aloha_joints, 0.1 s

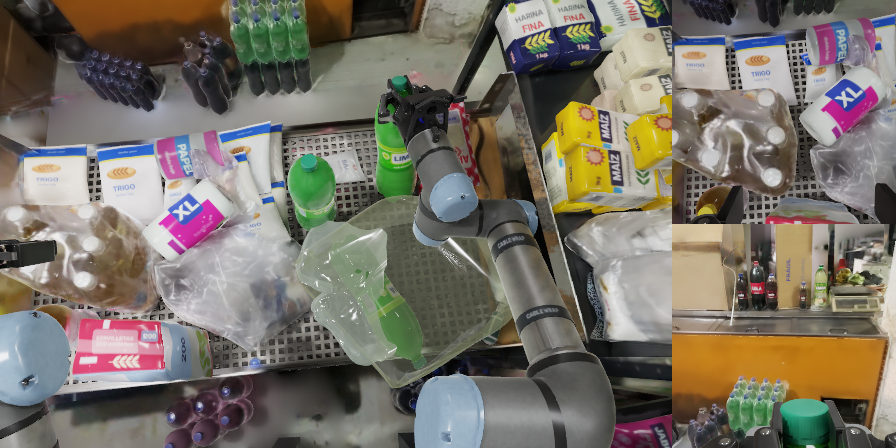R joints 87 -50 82 -195 -75 -4, 894 -99 324, 94 20 -27, 21 -98 -1, 31. L joints 102 -90 73 -93 -94 11, 524 481 494, 34 0 -94, 1 -100 0, 87. Camera 365 46 1082, 29 -1 -96, -3 -100 0
[1.782, -1.570, 1.280, -1.624, -1.639, 0.190, 1.00, 1.511, -0.879, 1.426, -3.400, -1.314, -0.073, 0.35]

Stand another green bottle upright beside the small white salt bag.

[1.782, -1.570, 1.280, -1.624, -1.639, 0.190, 1.00, 1.498, -0.912, 1.468, -3.474, -1.265, -0.072, 0.00]
